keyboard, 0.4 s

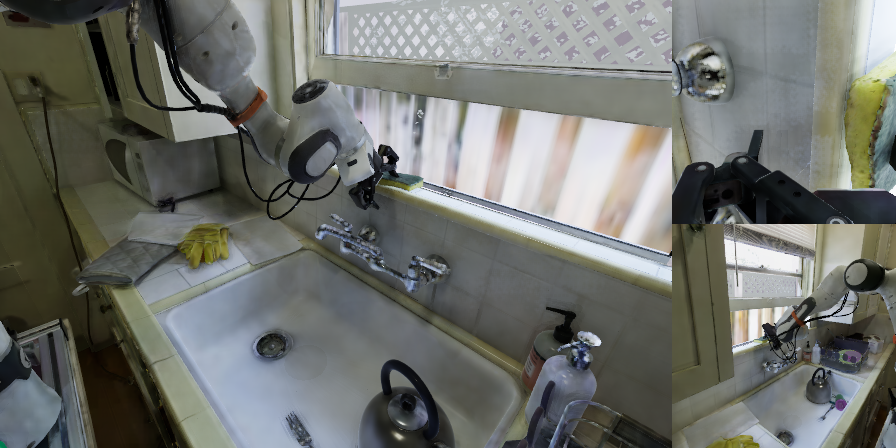R 127 317 761, 50 74 45, 54 -67 50, 88. Camera 570, 0 47 88, 100 -1 0

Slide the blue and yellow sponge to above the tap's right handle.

> d41 s49
